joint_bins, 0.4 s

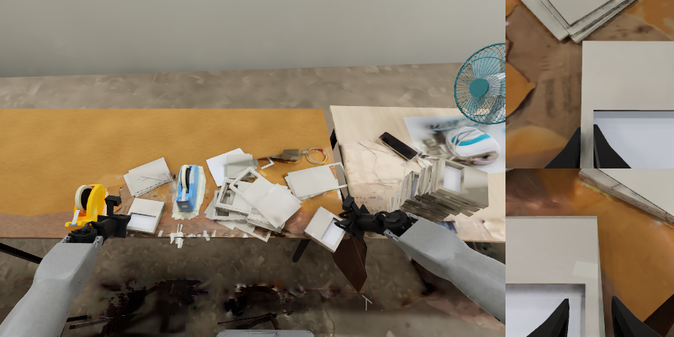R joints -13 -50 50 81 -28 -13 24, 508 -249 37, 39 53 -75, 80 -59 0, 35. L joints -7 39 -6 -69 28 20 18, 520 529 18, 65 -10 -76, -15 -99 0, 9. Torso joints -37. Base. Head 0 56. Camera 159 61 887, 56 0 -83, 0 -100 0

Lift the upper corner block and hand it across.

128 128 128 128 128 129 128 101 130 127 127 131 127 125 129 0 128 128 128 128 128 128
